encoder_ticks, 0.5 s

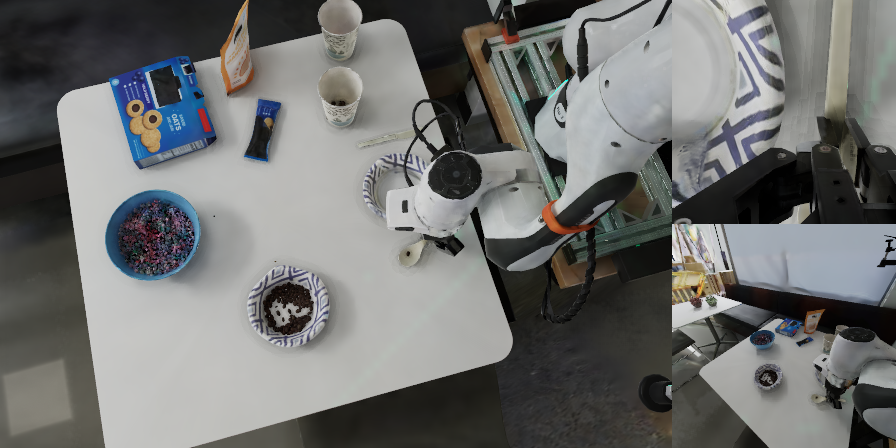R joints -97 -16 128 -156 40 160 -36, 341 139 27, -4 -2 -100, -49 87 0, 11. Camera 590 391 1126, -7 -28 -96, -97 26 0
942,1861,3509,269,2505,3864,1637,11

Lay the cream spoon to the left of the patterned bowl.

880,1828,3587,311,2585,3884,1572,0
